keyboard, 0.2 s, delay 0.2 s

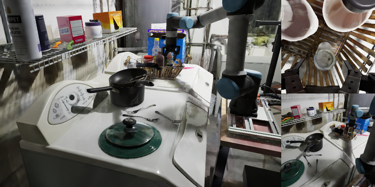R 207 340 1447, 0 100 0, 94 0 34, 58. Camera 467, 0 38 92, 100 0 0

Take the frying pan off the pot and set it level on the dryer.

> a1 r2 s1
